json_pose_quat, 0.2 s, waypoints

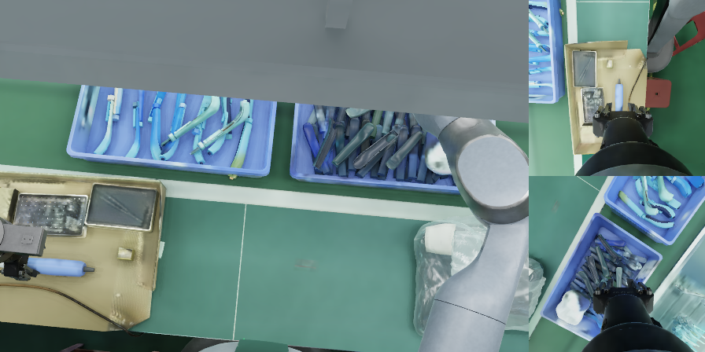R 662 -163 124, 2 -3 -100, 84 54 0, 39. L 229 454 127, 0 4 -100, -100 -2 0, 48. Camera 115 -4 1154, 31 3 -95, 10 -99 0
{"right": {"position": [0.662, -0.163, 0.124], "rotation": [0.015, 0.480, 0.877, -0.011], "gripper": 0.039}, "left": {"position": [0.229, 0.454, 0.127], "rotation": [0.012, -0.715, 0.699, 0.014], "gripper": 0.048}}

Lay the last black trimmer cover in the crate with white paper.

{"done": true}
